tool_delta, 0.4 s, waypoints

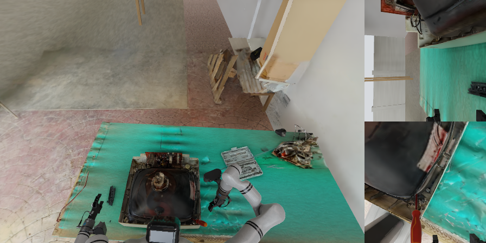R 197 1060 305, -10 98 -15, 89 16 43, 54. L -483 1179 378, 3 33 94, -1 94 -33, 61. Camera 1310, 1 76 65, 100 -2 0

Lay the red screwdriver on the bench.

R489481519504478497499 L500500500500500500501
